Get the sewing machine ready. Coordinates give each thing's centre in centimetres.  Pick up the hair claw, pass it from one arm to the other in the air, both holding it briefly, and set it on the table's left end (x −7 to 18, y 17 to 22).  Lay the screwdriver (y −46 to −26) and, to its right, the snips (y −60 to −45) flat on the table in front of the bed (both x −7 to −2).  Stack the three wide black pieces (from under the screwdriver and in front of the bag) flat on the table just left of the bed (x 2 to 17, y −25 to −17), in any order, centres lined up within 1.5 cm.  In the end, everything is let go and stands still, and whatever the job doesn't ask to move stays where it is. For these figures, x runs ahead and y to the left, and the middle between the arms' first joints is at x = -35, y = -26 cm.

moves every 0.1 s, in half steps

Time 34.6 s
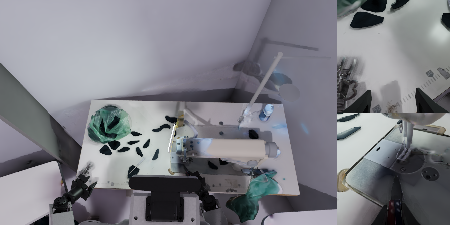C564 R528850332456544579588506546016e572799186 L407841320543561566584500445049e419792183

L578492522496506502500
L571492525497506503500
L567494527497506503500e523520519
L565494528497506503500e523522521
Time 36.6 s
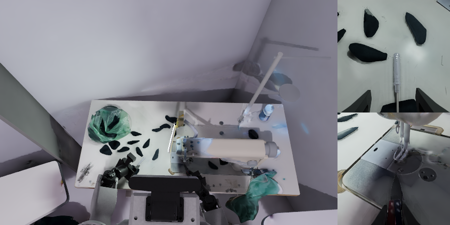C564 R528850333457544579589505545016e573799187 L458843343548570553575500434049e428807205

L510504509499502503500
L514504507
L513502510
L505502507
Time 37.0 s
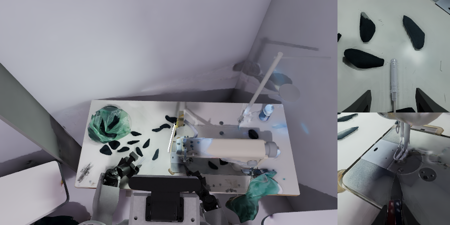C564 R528850333457544579589505546016e573799187 L461844344548570552574500433049e428808207

L499504503
hold
hold
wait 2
L502504504500500500484
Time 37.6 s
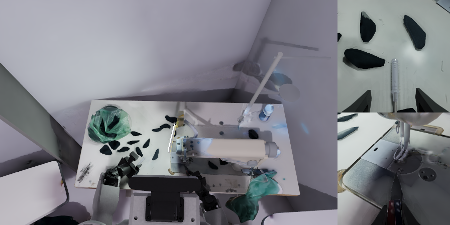C564 R528850333457544579589505546016e573799187 L461844344547571552574500433046e428808207

L507508508500502500484
L510508509500502500492
L511506511
L509504511
